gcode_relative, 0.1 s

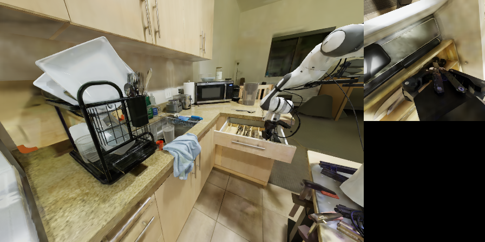R 366 -287 -117, 4 47 -88, 34 82 46, 0. Camera 327 672 382, 63 -69 -36, -75 -66 -5

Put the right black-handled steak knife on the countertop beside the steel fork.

G91 G1 X0.4 Y-3.1 Z-0.1 A-1.6 B1.0 C-3.6 S0.0
